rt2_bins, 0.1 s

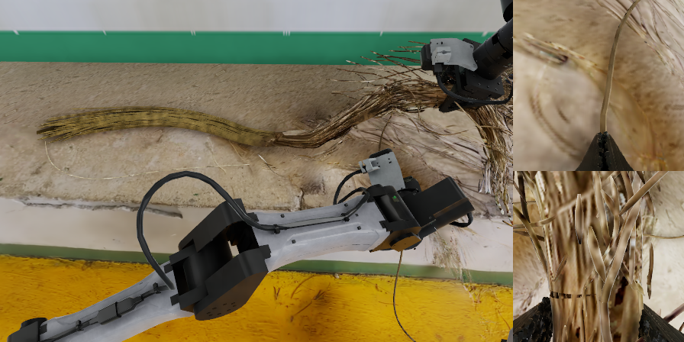R 484 -308 145, 14 32 -94, 99 -7 12, 51. L 357 -219 16, 77 -12 -62, 19 -90 40, 2. Camera -24 -15 646, 54 8 -83, 7 -100 -5

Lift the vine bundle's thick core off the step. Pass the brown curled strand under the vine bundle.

0 128 128 128 128 128 128 214 128 128 128 128 128 128 255
